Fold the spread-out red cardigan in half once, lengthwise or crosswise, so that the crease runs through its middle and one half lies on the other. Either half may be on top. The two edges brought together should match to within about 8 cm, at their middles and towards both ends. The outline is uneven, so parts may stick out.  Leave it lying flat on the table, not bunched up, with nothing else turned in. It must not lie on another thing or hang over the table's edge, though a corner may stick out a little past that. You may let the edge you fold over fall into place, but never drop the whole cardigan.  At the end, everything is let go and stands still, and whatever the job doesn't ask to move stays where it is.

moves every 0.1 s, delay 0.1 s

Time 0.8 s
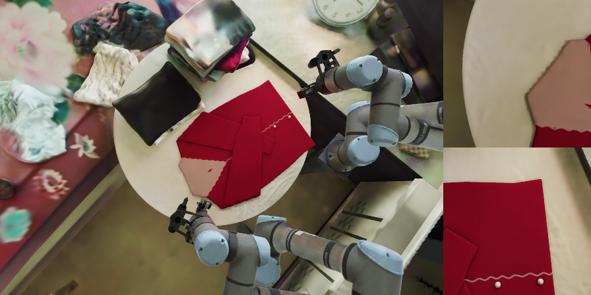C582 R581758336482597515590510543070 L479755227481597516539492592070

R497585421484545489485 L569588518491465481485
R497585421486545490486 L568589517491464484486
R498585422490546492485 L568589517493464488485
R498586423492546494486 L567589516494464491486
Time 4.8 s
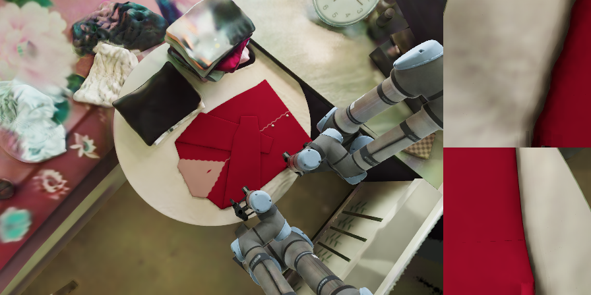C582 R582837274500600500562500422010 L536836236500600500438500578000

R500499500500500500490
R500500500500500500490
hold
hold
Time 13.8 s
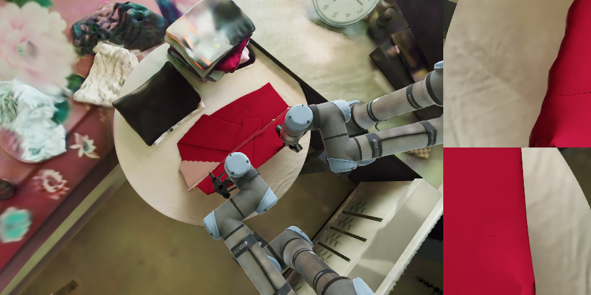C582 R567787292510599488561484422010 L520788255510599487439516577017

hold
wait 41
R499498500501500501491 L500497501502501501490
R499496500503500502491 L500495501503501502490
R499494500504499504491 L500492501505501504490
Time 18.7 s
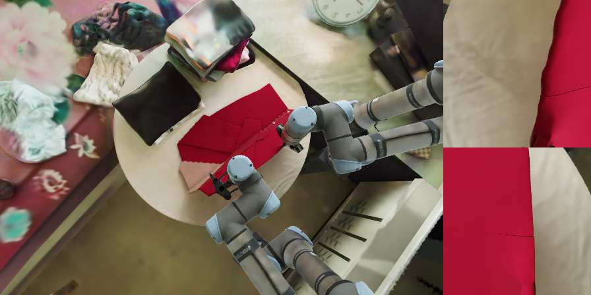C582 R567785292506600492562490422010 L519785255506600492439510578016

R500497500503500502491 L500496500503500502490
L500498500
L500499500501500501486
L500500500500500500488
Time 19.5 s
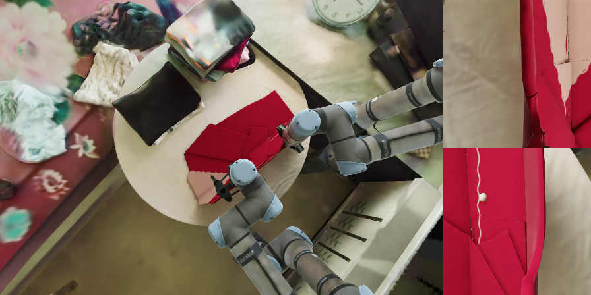C582 R567784293504600495562493422009 L519784255504600495438507578010

R495499505498500498491 L496498507498500498490
R489497512496500497492 L490497513497500497490
R480491524493500495492 L481491526494500495490
R471486534491500494491 L472486536492500493490
R462487546487500491491 L463487548489500490491
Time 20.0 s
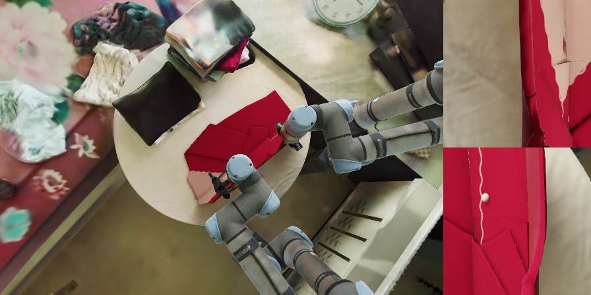C582 R565783295507599492561490422009 L517783258506599492438510578010

R454490555484500489491 L456489556486500488491
R450501561481500486491 L452501562483500486491
R447512565480500485491 L449512566481500484491
R447523566480500485491 L449523566481500485491
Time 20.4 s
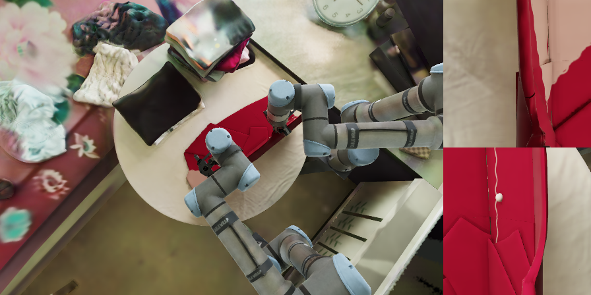C582 R554781309518596479559473424009 L506781272516596479440527576010

R447531566481500487491 L450531566482500485491
R449539563483500488491 L452540564484500487491
R450546561484500489491 L454547561485500488491
R456550554486500490491 L459550554487500489491
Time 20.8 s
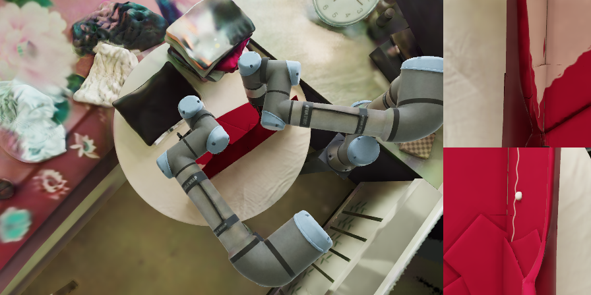C582 R542788325528589465555455430009 L494788288527590465444545570010

R461552548487500491491 L464552548488500490491
R469548538490500492491 L471548538490500491491
R475544531492500494491 L477544531492500493490
R482536522494500496491 L484536522495500495490
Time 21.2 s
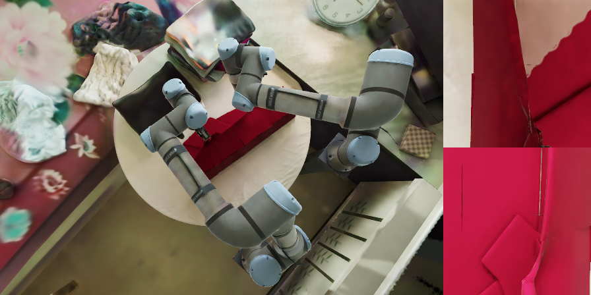C582 R534799335534584457552445434009 L486799298533584457448554566011

R487529516496500497491 L489529516497500496490
R492520511497500498540 L493520511498500498540
R494512507498500499540 L496512507499500499540
R495506505500500500540 L496506507500500500540
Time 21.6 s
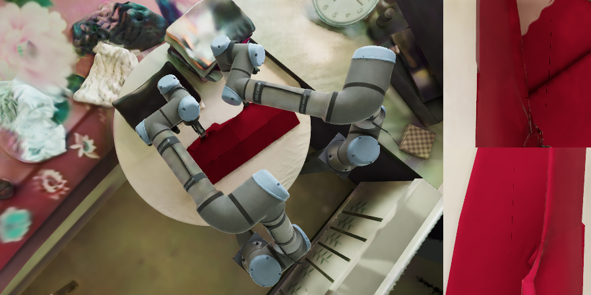C582 R530806340537581454550441437009 L482806303536581454450558564010

R494502506501500501540 L496502507501500501540
R494491508504500503532 L494491509504501503533
R492482510506500505517 L493482510506500504518
R493464509509500508506 L493464509509500507505
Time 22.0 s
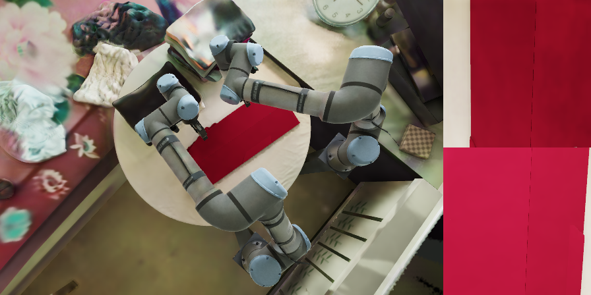C582 R529806341536581454550442436049 L482806304535582455449557564051

R494447508512500510506 L494447508512500510505
R498433502515500512500 L498433502515500512500
R502423498517500514500 L503424497517500514500
R506425493517500514500 L506425492517500513500
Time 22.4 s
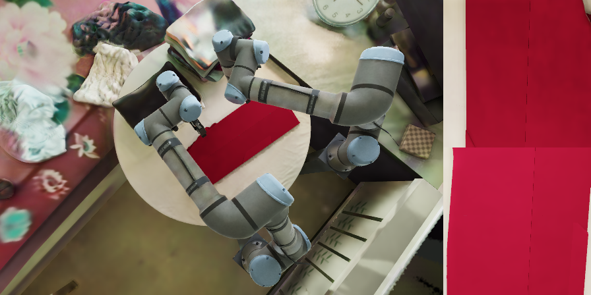C582 R528796343530588462554452431055 L480796306529588463446547569055

R509430490516500513500 L509429489516500513500
R509444490512500510500 L509443489512500510500
R508457490509500507500 L508456490509500507500
R506472493505500504500 L506472493506500505500
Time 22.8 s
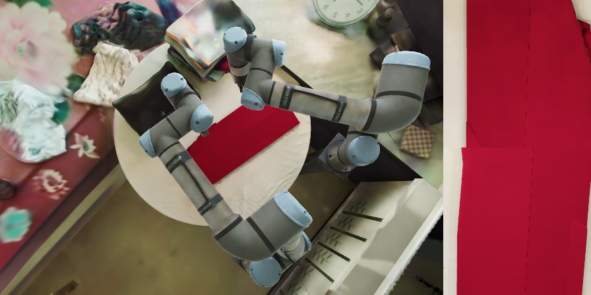C582 R529777340519595475559468426055 L482777303519595476441531575055

R504483495503500503500 L504483496503500503500
R502491497 L502491498
R502496499 L501496499
R501498499 L501498499
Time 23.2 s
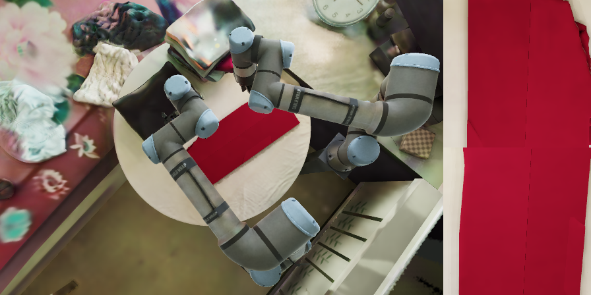C582 R530773339517596477559471425055 L483773302517596478440528575055

hold
hold
hold
hold
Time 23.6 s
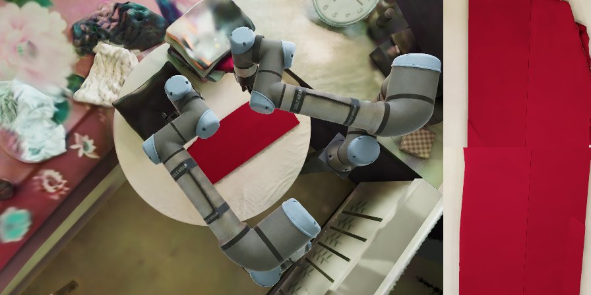C582 R530773339517596478560472425055 L483773302517596478440527575055

hold
hold
hold
hold
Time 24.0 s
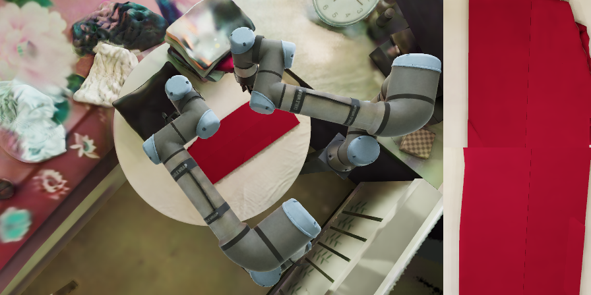C582 R530773339517596478560472425055 L483773302517596478440527575055

hold
hold
hold
hold
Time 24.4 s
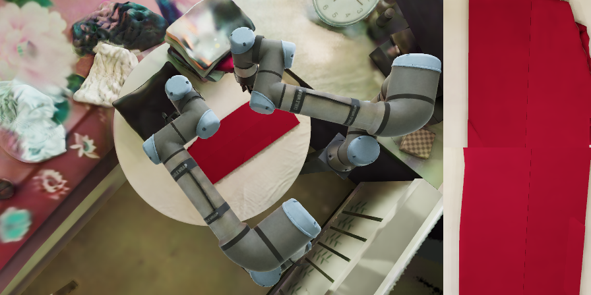C582 R530773339517596478560472425055 L483773302517596478440527575055

hold
hold
hold
hold
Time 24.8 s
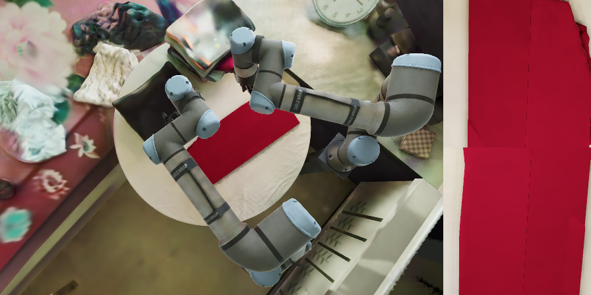C582 R530773339517596478560472425055 L483773302517596478440527575055

done
